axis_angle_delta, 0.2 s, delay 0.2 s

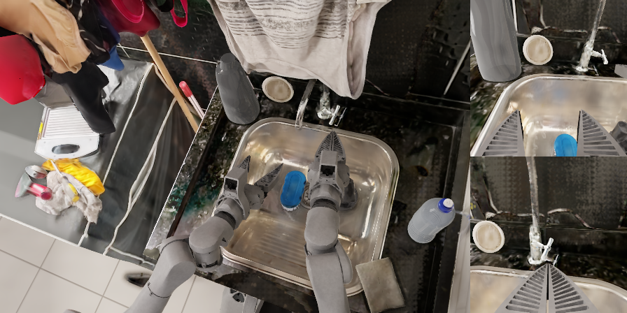R 646 -43 258, 93 15 -34, 16 -99 0, 0. L 530 123 226, 87 -5 -50, -1 -100 8, 91. Camera 167 -145 1197, 33 33 -88, 34 -92 -21

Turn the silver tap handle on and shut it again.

right position: 0.8 0.3 1.9; rotation: -0.01 -0.30 0.95 1.6
left position: 0.0 0.0 0.0; rotation: -0.45 0.88 0.16 0.1; gripper: 9.3
